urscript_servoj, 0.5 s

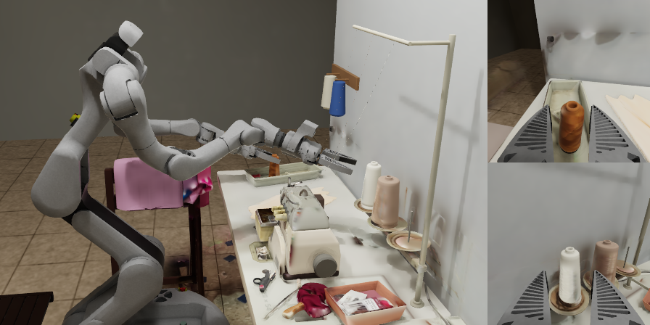R joints -32 16 -26 -87 8 -29 -58, 736 -101 279, 87 -40 -27, -42 -91 -1, 84. L joints 76 31 -14 -110 -39 23 12, 568 473 110, 88 19 -43, 21 -98 1, 73. Camera 213 -1733 904, 9 93 -34, 99 -10 0
servoj([-0.5528, 0.2743, -0.4509, -1.5138, 0.1471, -0.4995, -1.0161]) # right
rq_move(78) # right
servoj([1.3244, 0.5447, -0.2429, -1.9240, -0.6885, 0.4046, 0.2160]) # left
rq_move(100) # left

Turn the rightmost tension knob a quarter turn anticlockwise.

servoj([-0.7887, 0.2823, -0.5488, -1.8506, 0.0361, -0.6585, -0.9878]) # right
rq_move(90) # right
servoj([1.3762, 0.5564, -0.3076, -2.0419, -0.7414, 0.4872, 0.2512]) # left
rq_move(96) # left
